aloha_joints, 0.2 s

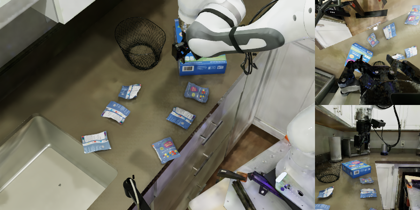R joints 1 -21 18 -141 -6 124 24, 429 115 201, 10 -17 -98, 4 98 -17, 87. Camera -263 732 1202, 48 -33 -81, -56 -83 0
[0.019, -0.369, 0.317, -2.459, -0.097, 2.164, 0.427, 0.99]

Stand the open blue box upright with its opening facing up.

[0.079, -0.381, 0.212, -2.591, -0.032, 2.287, 0.091, 0.91]
